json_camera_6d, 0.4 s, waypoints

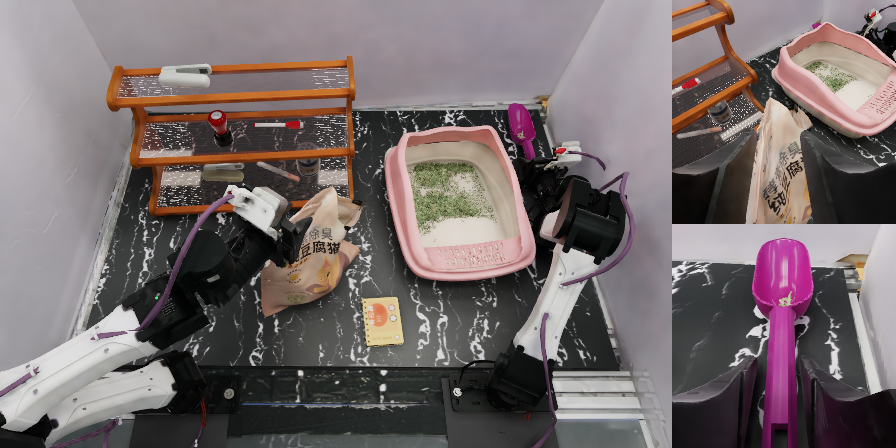R 494 -165 1154, -11 -86 49, 99 -10 6, 38. L -64 -16 726, 59 -68 43, 81 53 -26, 39. Camera 934, -1 -51 -86
{"right": {"position": [0.494, -0.165, 1.154], "rotation": [0.003, -0.494, -0.869, 0.994, -0.097, 0.058], "gripper": 0.038}, "left": {"position": [-0.064, -0.016, 0.726], "rotation": [0.051, -0.502, -0.864, 0.807, 0.530, -0.260], "gripper": 0.039}}

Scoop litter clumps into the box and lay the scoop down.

{"right": {"position": [0.494, -0.165, 1.154], "rotation": [0.003, -0.494, -0.869, 0.994, -0.097, 0.058], "gripper": 0.000}, "left": {"position": [-0.062, -0.017, 0.736], "rotation": [0.139, -0.584, -0.800, 0.797, 0.545, -0.259], "gripper": 0.039}}
